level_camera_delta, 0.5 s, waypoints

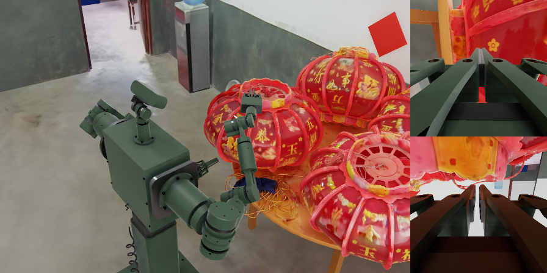R 226 858 1633, 12 13 98, -99 0 13, 5. L 55 1252 1600, 87 -26 41, -25 -96 -8, 0. Base. Head 0 34. Camera 1298, 0 56 83, 100 0 0

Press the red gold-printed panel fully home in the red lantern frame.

R500501500500500500501 L516499507500501502500 B500500500 E500500
